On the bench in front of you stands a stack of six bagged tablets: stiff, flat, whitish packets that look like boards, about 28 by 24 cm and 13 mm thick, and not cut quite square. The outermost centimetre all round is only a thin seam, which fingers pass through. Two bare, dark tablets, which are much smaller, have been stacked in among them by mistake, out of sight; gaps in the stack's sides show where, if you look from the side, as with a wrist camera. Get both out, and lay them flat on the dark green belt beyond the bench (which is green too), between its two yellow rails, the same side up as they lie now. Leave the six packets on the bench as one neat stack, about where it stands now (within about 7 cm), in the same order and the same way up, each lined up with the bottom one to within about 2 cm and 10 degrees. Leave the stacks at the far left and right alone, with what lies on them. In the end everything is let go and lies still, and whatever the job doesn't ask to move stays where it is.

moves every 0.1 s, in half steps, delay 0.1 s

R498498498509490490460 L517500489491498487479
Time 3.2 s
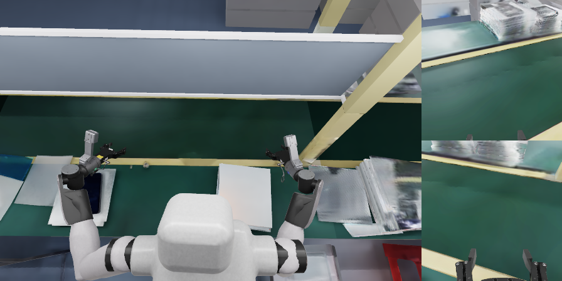C563 R580761374478558578597502526070e573753251 L393761375532557575593496463071e398738249

R496496496517482483460 L533500478483494477479
R497500488522474475460 L556492469476492465487
R495500486526470471461 L568492462471490454500
R497502486526470471472 L575490458469490450500
R497502486526470471489 L575490456467488450500
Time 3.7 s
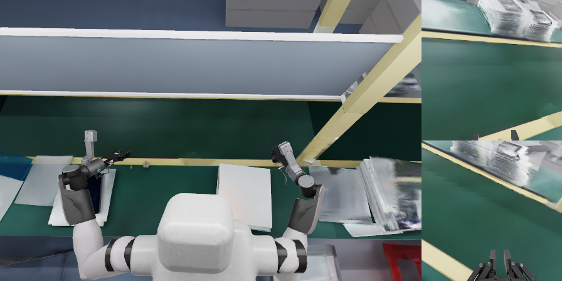C563 R578758374471547584587477543006e576751244 L405761367545561565589463474051e400739249

R497502488526470471500 L577490456467488450500
R497502488526470471500 L580504441455488445500e423422447
R499502488526470471500 L599510424444488433500e435426448
R499500488526470469500 L611512414436486424500e443430451
R499500488528470470500 L622510407431486418500e441418448
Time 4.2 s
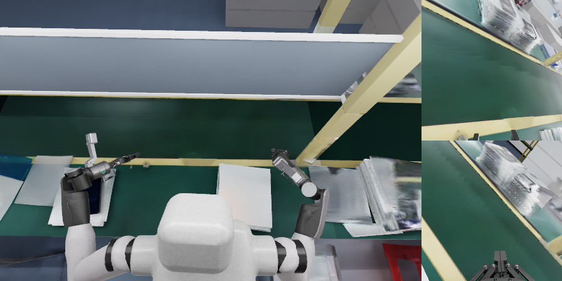C563 R575757371457534584562444554000e582748240 L418758361559554560573433489051e394733244

R499500490528470472500 L628510401427484414500e439408448
R499502490526472471500 L630512396423484411500e441402452
R496498492528470470500 L630516396423486411500e430378468
R494496492528470470500 L637528394433492418500e445396477
R496496494528470472500 L634544396450498435500e475446482
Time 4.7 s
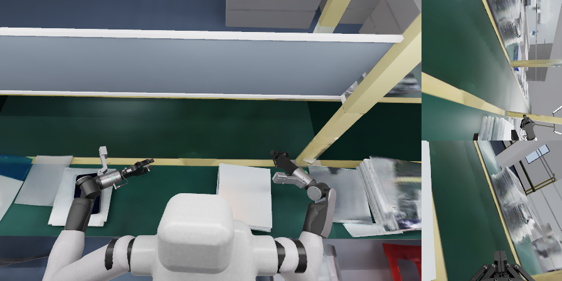C563 R574756368443526578528417548000e588745241 L441755348580533549525406523051e386720236

R494494494528470472500 L620556409482508465500
R496494494528470472500 L610542434509512477500
R496492494528470472500 L611538445525514483500
R496492494528470472500 L607544450533514488500
R496490498526474475500e567452512 L603542454533514490500e556558495
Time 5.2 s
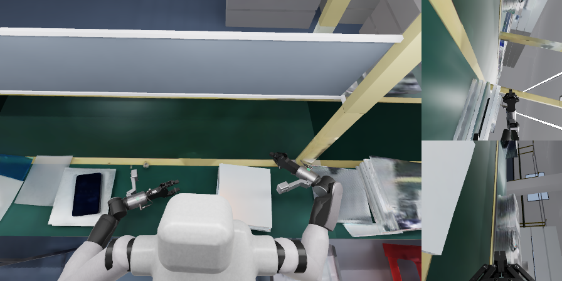C563 R572755365429524566493404528000e594742247 L470768328591513539504403524051e392726230

R498494498519478481500e588428501 L599542456531514492500e535540514
R499506490509486485500e570438496 L578536461524514495500
R500512492500494492500 L562526472518510495500
R498508496 L531514488510504497500
Re510490499 L512504497
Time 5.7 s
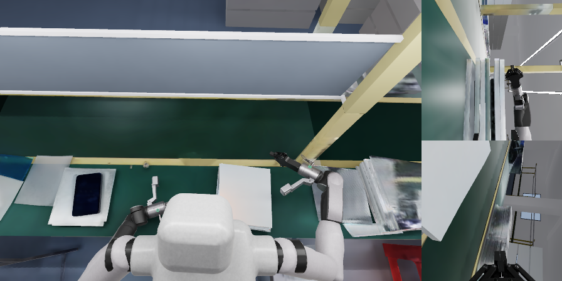C563 R571754364424525560480403515000e605733249 L490777318595501531501400501051e402736231

Re508490498
R500504498
hold
hold
hold
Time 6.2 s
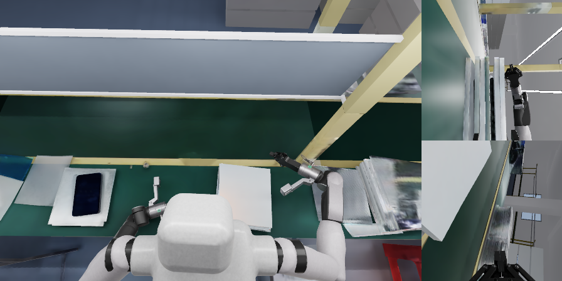C563 R571754364424526560479403515000e606732249 L490777318595500531500400500051e403737232

L513496509500512500487
L529490516500524500487
L542482531502534500491
L550480535502540500500
L554478541504542500500e506516641
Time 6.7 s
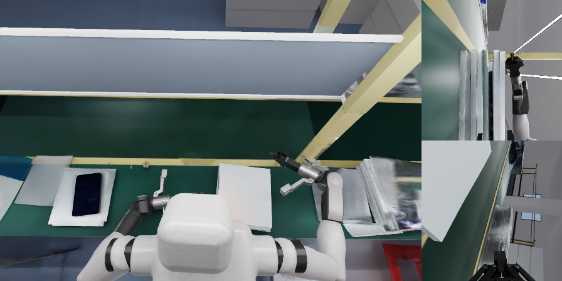C563 R571754364424525560480403515000e606732249 L497775320599500512500400502038e404741244

L554476541504542500500e509504651
L540482532502536502500
L533486526502528500500
L519492515502514500500
L508496508e496490526
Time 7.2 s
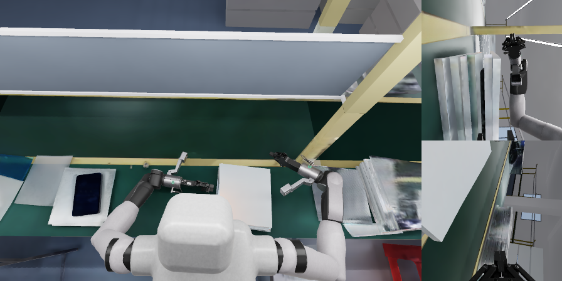C563 R571754364424525560480403515000e606732249 L507771328598500483500400500038e407742272

Le491492512
L496504498
hold
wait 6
L506500498
L510500499
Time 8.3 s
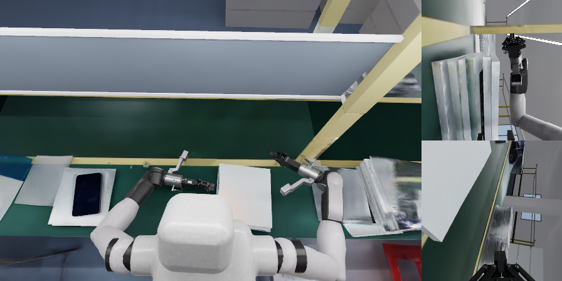C563 R571754364424525560480403515000e607731249 L508771328598500482500400500038e407741274

Re522474497 L526496496
Re530464496 L541496492e503496518
R500508496 L543494491e499492524
R500502498 L535502490
Re526464500 L530500494
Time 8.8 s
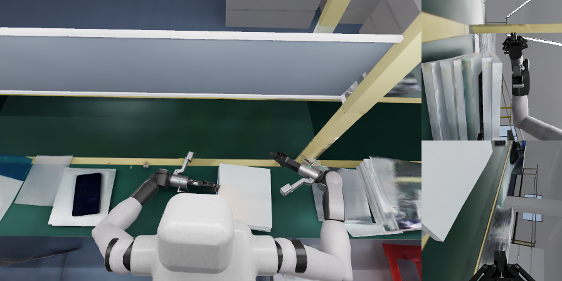C563 R571754364424526559479403516000e610728248 L515771327598500482500400500038e407741277

R502496502e534452500 L532496494
R500506496 L522496495e497490522
L514496497e488482527
Re520470503 L502502498500502502481
Re520470503 L502500500500502500481
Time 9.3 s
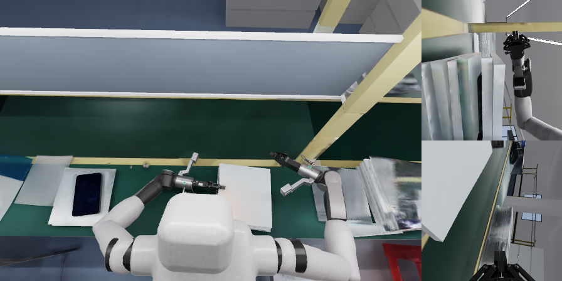C563 R571754364424525560480403515000e613724248 L520771326598500482500400500035e408740279

L500498502500502500488
L500496502500500500495
L500496502500500500495
L500496502500500498495
L484496505500500498505
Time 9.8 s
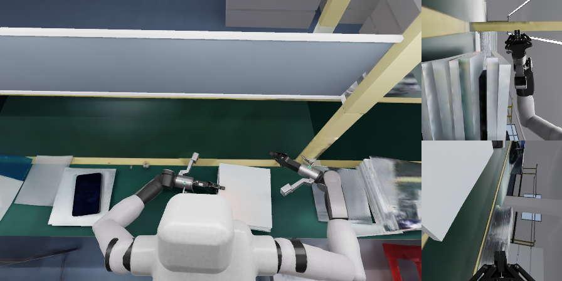C563 R571754364424526560479403515000e615720248 L520771325598501481501400500024e407740280

L465496508
L471498508
Re510484503 L490500505
Re510484503 L500498502502500500514
L500498502502500500514e496494506
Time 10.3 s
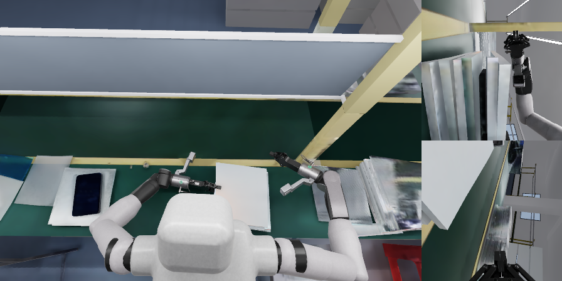C563 R571754365424525560480403515000e616719249 L516771326598500481500400500026e405738280

L500498502500500500510
hold
hold
hold
hold
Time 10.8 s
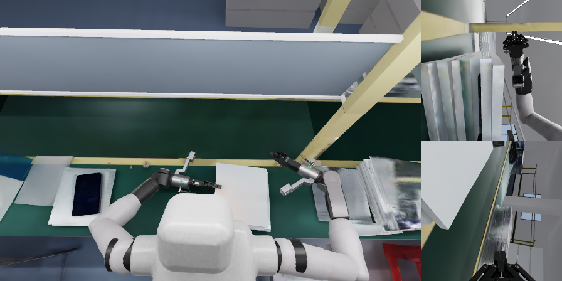C563 R571754364424525560480403515000e616718249 L516771326598500481500400500037e405738281

L508502498
L516502497
L522500495
Re516472507 L524498493e503496514
Re516472507 L516498495500500498463e499492514
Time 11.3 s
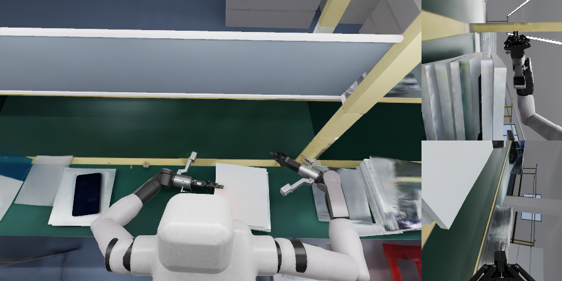C563 R571753365424525560480403515000e616718249 L519771326598500482500400500037e406738281

R500506496 L504502496502502500463
L500498500500500500475
L500494502500500498477
L500494500500500498477
L500494502500500498477
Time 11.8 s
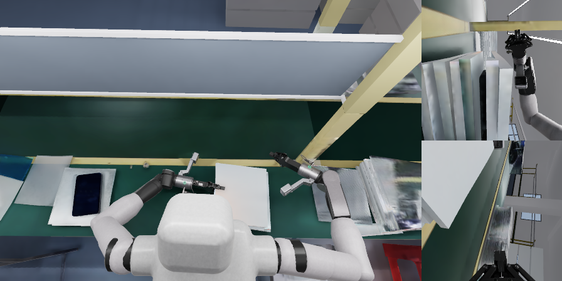C563 R571754364424525560480403515000e618715249 L520772325598501481501400500024e405737282

L496464502
L492434502
R477502481496490492500 L450436503500496498490
R456504463493482482500e526442506 L408458501502494498490
R435504444492472471500e531418512 L376490503500492500490
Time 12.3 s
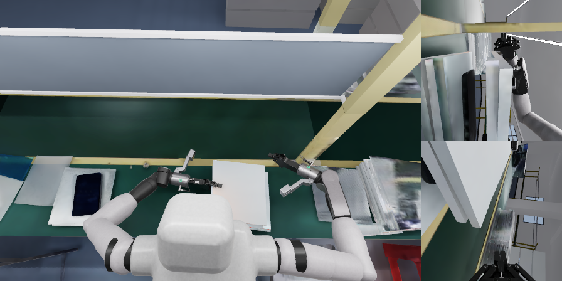C563 R568754362423529556475404516000e619712250 L513763326599500483500400500023e399733280

R422510427488464465500 L372496502500492500490e432436470
R416508423488462463500 L370502504500490500490e438434472
R416506425490462463500 L367504506500490502490
R416506425490462463500 L369504506500490500490
R416504427490462463500 L372504504500490500490
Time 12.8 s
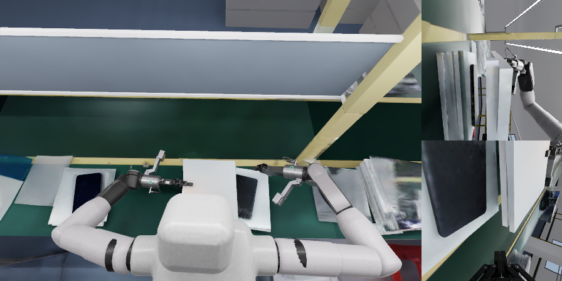C563 R549757344423558528443419513000e624696255 L481762327600500490500400500023e384719272

R412498433492464467500 L397504506500492500490
R402494438496464472500 L422504505498494502490
R404508438497468478500 L462500504
R405520440499474484500 L486498503
R427526450499482488500
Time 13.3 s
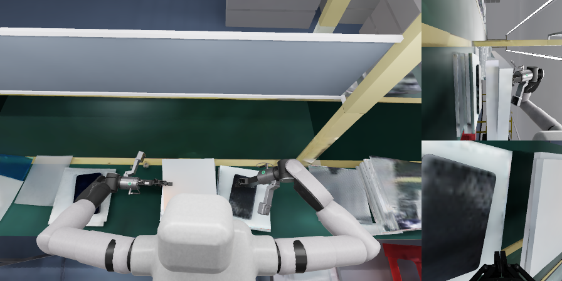C563 R529763325440580502420440500000e621707265 L461763328600501495501400500023e379712269

R440520460498486492500
R469510482500494496500 L500496500
R486500495 L500496500
hold
hold
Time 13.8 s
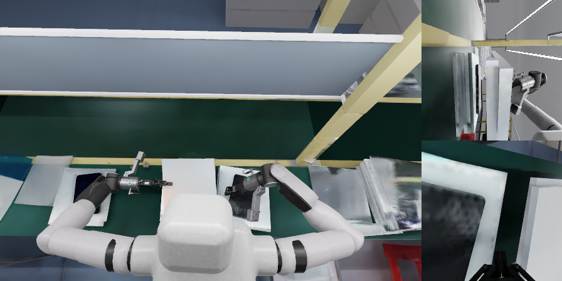C563 R520766319444583497417444495000e616715269 L461763327600500495500400500023e379712269

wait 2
R502508508500512500500
R501516516500524500500
R503524516498532500500
R503526516498536500500
R502528508498526500500
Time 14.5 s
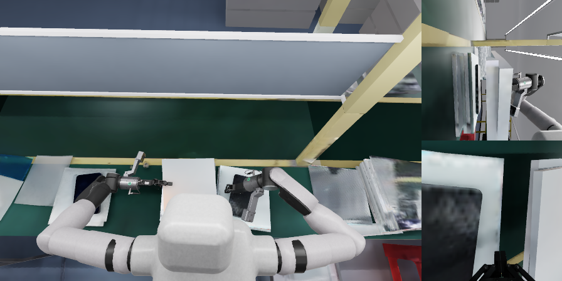C563 R520769323444583507418444510000e617716267 L461762328600500495500400500023e379712269

R500530502498516500500
R500532500500508502500
R498536496
R521524489
R541508486
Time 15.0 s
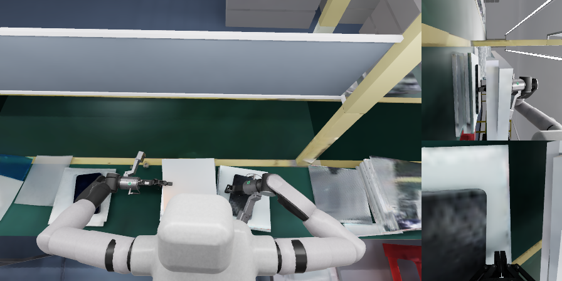C563 R521776324445582514420443518000e618715262 L461762328600500495500400500023e379712269

R559504485
R563504484
R569508482
R571510482498500494500
R569510482496500494500
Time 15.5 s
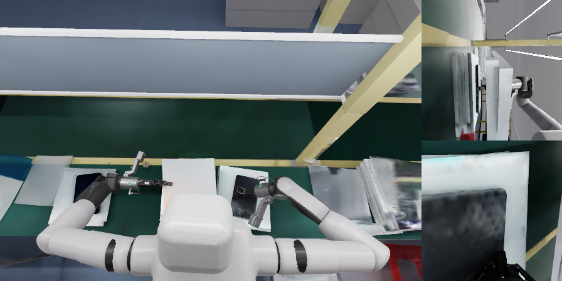C563 R533776321443581514421441518000e624698258 L461762328600500495500400500023e379712269

R569510482496500494500
R567508484
R565508484
R543510489
R522508493
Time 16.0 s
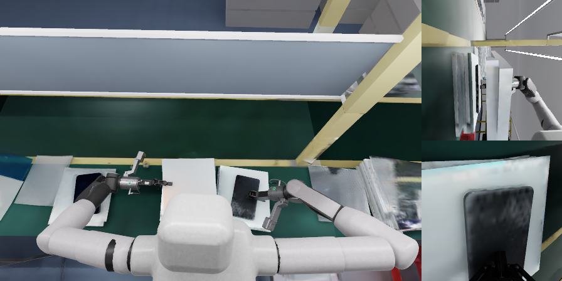C563 R546776318444582513420442518000e625674260 L461762328600500495500400500023e379712269

R508480496
R504452498
R520430497508506508540
R545424491515514519540
R583456479517522523532
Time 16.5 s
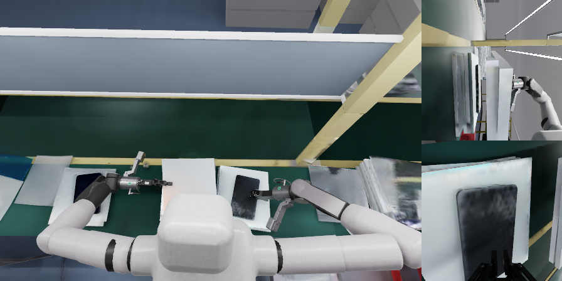C563 R548765317439578517425437519018e622660260 L461762328600500495500400500023e379712269

R594478478520526531512e483468443
R600492474520528535500e503506454
R595490480522528537500
R594504476520526535500
R588516471518526535500
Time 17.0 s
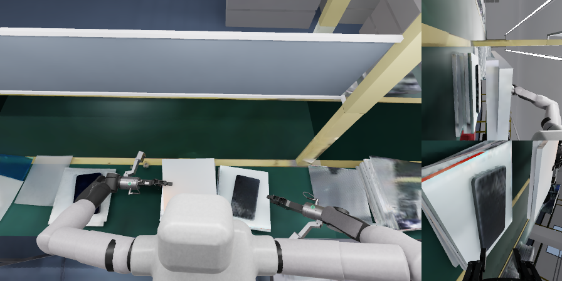C563 R569758312425550544452414517039e619653252 L461762328600500495500400500023e379712269

R564556474516524533500
R543592477514522529500
R519592483509514523500
R507578486503508514500
R502542494502504508500
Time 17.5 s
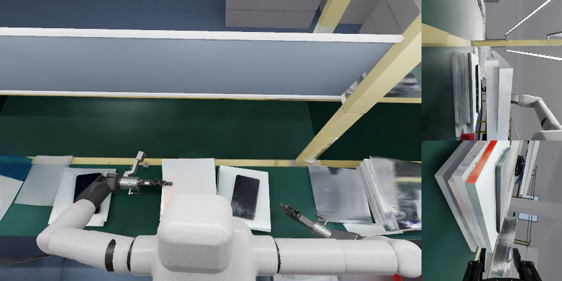C563 R582772308425524562478403510039e625676255 L461762328600500495500400500023e379712269

R498518494
hold
hold
hold
R500472500500500500461
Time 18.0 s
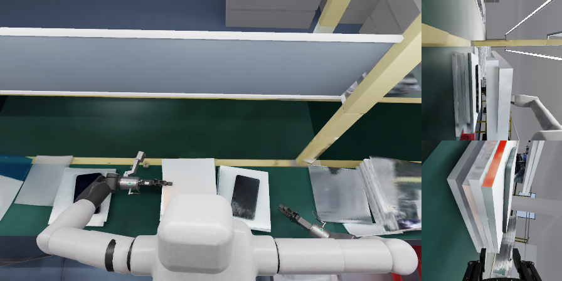C563 R582775307425521563480402510039e626680256 L461762328600500495500400500023e379712269

R500440500500500500461
R484418507497494490473
R465412514491490481493
R439440522488482471500
R418478525482474463500
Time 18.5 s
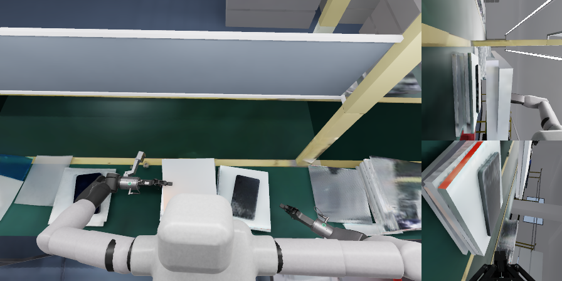C563 R577762308425532558471406515000e623663253 L461762328600500495500400500023e379712269

R404492530480472463500
R404492530482472463500
R404492530482472463500
R404494528482470463500
R398496530484470465500
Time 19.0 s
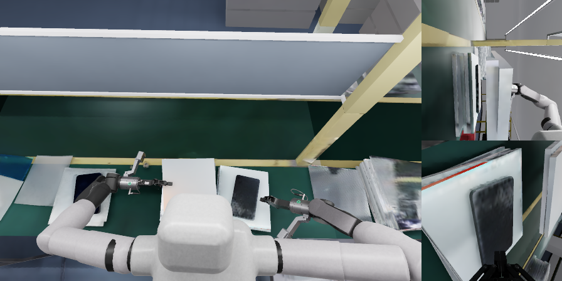C563 R556763313433568530435427523000e619655252 L461762328600500495500400500023e379712269

R392498532486472469500e544648535
R392512530491480481500e538692540
R390520534496486492500e515726545
R390524534500492502500e487712543
R402530528502498508500
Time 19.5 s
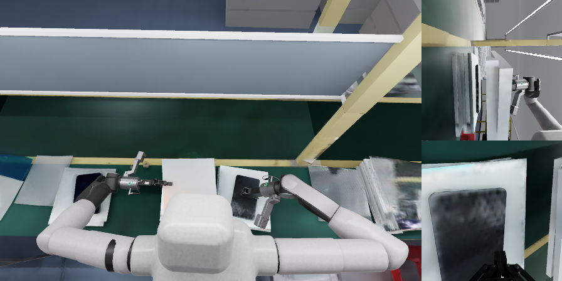C563 R535769320447584512418446518000e625688259 L461762328600500495500400500023e379712269

R433532520
R455528511
R480532507
R492536504
R524522493
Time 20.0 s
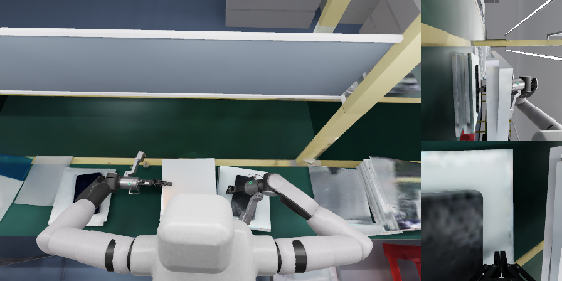C563 R522777323445583512419444517000e620710264 L461762328600500495500400500023e379712269

R551508487
R573504486
R577504485
R583506485498502494500
R585508485498502494500
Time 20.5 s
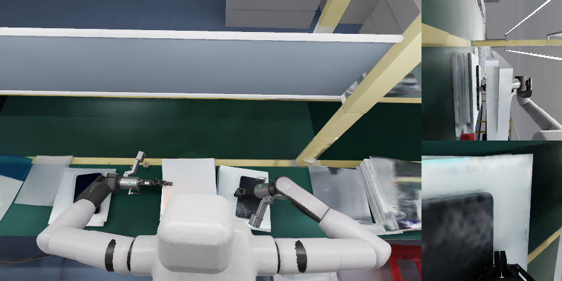C563 R533777320442581512421441517000e624697260 L461762328600500495500400500023e379712269

R581510485498500492500
R579510485498500492500
R555512489498500494500
R532512494498500494500
R514482497498500494500
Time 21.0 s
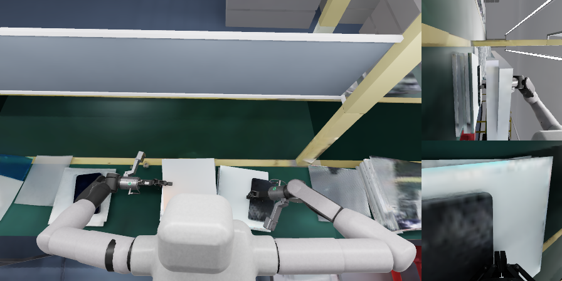C563 R546777318443581512421441517000e625677258 L461762328600500495500400500023e379712269

R512454497498500494500
R524430493508506506540
R545422487515514519540
R584454469517520523532e454370461
R596476464520524529512
